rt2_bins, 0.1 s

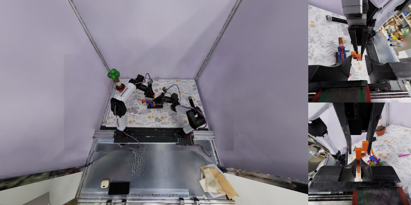R 289 -3 220, 21 98 6, 88 -16 -44, 13. L 312 5 257, -27 -93 -27, -89 13 43, 45. Camera -175 -4 972, 50 0 -87, 1 -100 0

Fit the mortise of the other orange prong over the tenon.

0 128 128 128 129 127 127 255 133 133 135 127 126 129 122
